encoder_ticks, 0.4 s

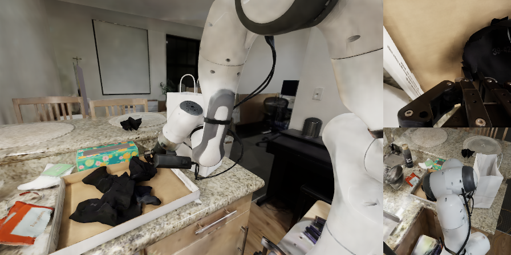R joints 52 28 -41 -136 -44 203 81, 586 201 43, 57 15 -81, 13 95 27, 9. Camera 21 425 401, 76 -57 -30, -59 -81 4
2636,2370,1580,503,1551,4352,2975,9

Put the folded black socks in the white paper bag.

2405,2228,1845,500,1480,4159,2966,0
